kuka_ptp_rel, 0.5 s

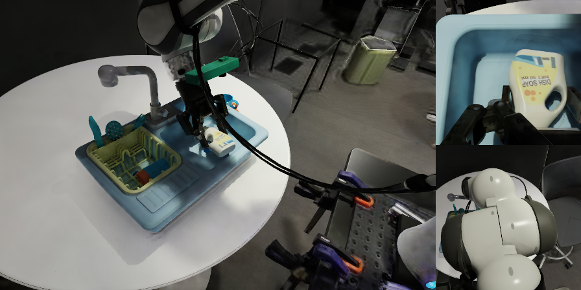R joints -4 46 -1 -85 7 93 7, 531 -14 78, -61 16 -78, 24 97 1, 61. Camera 319 436 547, 29 -65 -70, -86 -49 10

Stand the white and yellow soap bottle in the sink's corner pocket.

PTP_REL {A1 11.05, A2 -18.92, A3 -5.07, A4 -23.91, A5 -21.27, A6 28.95, A7 15.18}
GRIP(20.7)
